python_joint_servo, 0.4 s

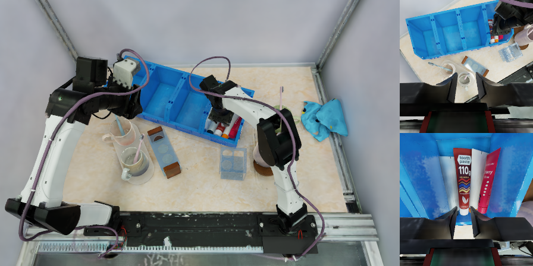R joints 33 122 102 -56 20 55, 393 -91 70, 34 -17 -92, -42 -91 1, 36. L joints -14 76 95 -64 12 11, 302 196 320, 61 -38 -69, -52 -86 1, 48. Camera -159 -26 964, 49 2 -87, 0 -100 -3
right.servo_j([0.572, 2.136, 1.772, -0.983, 0.354, 0.958])
right.gripper.move(0.036)
left.servo_j([-0.249, 1.323, 1.659, -1.110, 0.214, 0.190])
left.gripper.move(0.048)

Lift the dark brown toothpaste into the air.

right.servo_j([0.563, 2.150, 1.766, -0.961, 0.335, 0.935])
right.gripper.move(0.035)
left.servo_j([-0.249, 1.323, 1.659, -1.107, 0.214, 0.190])
left.gripper.move(0.049)
